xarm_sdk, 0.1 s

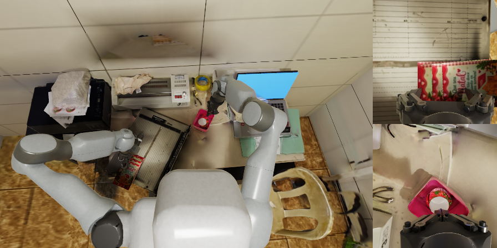R 587 -152 109, -5 20 -98, -96 -28 -1, 0. L 320 294 53, -12 6 -99, -91 40 14, 89. Camera 41 -11 1234, 40 -1 -92, -1 -100 1
right.set_servo_cartesian([586.5, -152.0, 108.6, -179.6, 11.9, -73.4])
right.set_gripper_position(0)
left.set_servo_cartesian([319.6, 294.0, 52.7, 172.2, 0.0, -114.0])
left.set_gripper_position(845)

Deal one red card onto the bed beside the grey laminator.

right.set_servo_cartesian([586.6, -152.0, 108.8, -179.5, 12.0, -73.5])
left.set_servo_cartesian([314.3, 296.4, 52.9, 172.3, 0.0, -114.0])
left.set_gripper_position(850)
